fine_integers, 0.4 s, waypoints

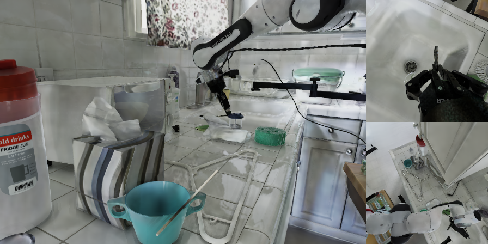R 533 -467 40, -42 -12 -90, -30 95 2, 13. Camera 405 610 257, 29 -93 -24, -95 -31 2
53313,-46695,3953,4179,-26605,747,1322

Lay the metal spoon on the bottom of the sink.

48504,-49658,-7716,3421,-26349,1062,23
